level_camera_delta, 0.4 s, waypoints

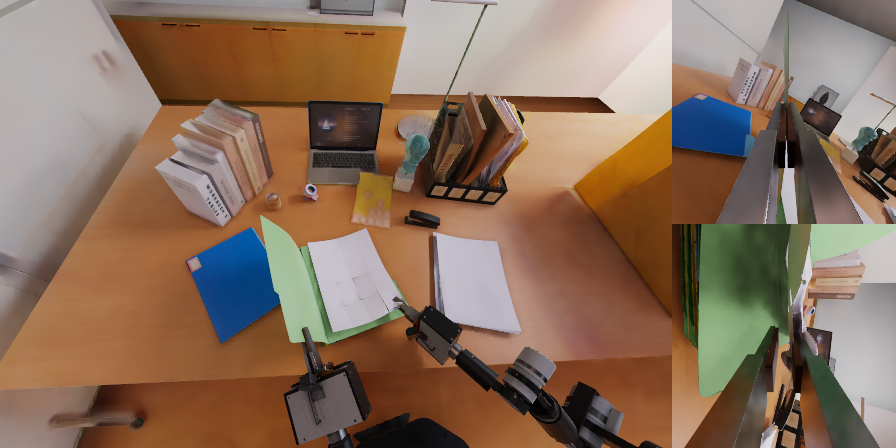R 202 674 184, -60 32 73, -20 -95 25, 9. L -42 543 82, -39 -11 92, 83 -47 29, 1. Base. Camera 745, 4 83 55, 100 -4 0

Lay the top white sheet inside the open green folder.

R500505498499500500495 L500500500500500500499 B500500500
